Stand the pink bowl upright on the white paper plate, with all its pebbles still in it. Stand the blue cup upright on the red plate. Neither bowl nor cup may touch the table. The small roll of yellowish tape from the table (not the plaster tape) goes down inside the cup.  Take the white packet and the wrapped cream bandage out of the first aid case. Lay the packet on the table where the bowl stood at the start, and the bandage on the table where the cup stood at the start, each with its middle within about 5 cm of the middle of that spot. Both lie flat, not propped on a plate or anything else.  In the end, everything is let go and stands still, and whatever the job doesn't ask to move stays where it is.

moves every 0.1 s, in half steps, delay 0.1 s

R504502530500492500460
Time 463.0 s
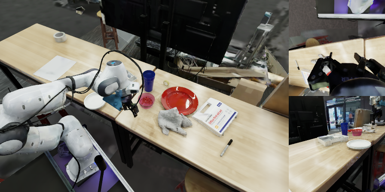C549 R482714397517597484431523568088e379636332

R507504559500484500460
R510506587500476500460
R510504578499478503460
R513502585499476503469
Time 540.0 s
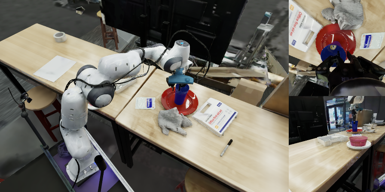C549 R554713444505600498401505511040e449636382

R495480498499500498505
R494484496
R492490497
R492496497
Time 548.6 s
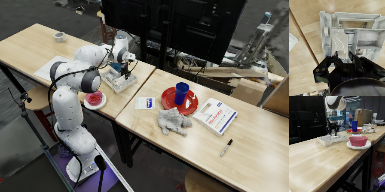C549 R463735497497600500433499574050e429632389

R503508496
R503508496
R502506495
R502506495
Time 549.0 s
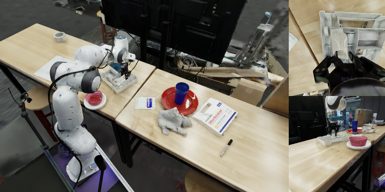C549 R464735497498600500433499574050e429632389

R500504496
R500502496
R498502496
R498500496
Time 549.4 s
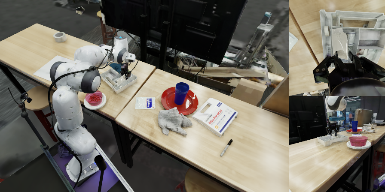C549 R464736497499600500432499574050e429632389

R497500495
R498500496
R498500496
R496500497
R496500497
R496500497
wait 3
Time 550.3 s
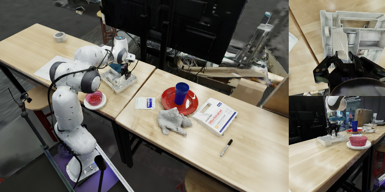C549 R464736497499600500432499574050e428631389

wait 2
R500500500494500496460
R502500499490500494460
R502498499482500487460
R499498503475500481463
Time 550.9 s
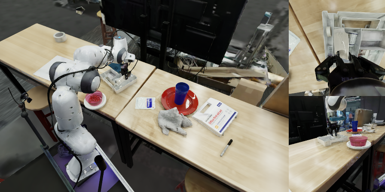C549 R465735496502600498432503574033e428631389

R496500502469500478472
R494506505463502476479
R492506511461502475485
R491504518460502473492
